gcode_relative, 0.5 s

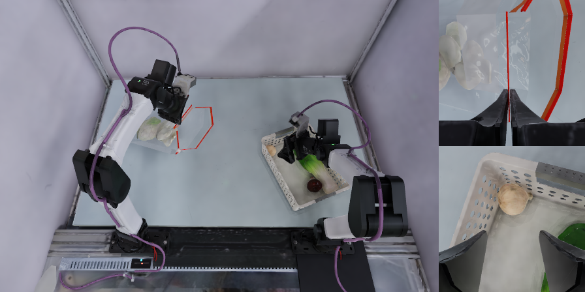R 317 -208 86, 52 62 -59, 66 -73 -20, 59. L 366 171 211, 40 -26 -88, -49 -87 4, 1. Camera -171 9 958, 50 3 -86, 1 -100 -3

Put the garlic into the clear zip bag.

T1 G91 G1 X14.8 Y23.0 Z-37.9 A0.0 B-0.3 C0.2 S58.0
T2 G91 G1 X0.0 Y0.0 Z0.0 A0.0 B0.0 C0.0 S0.0
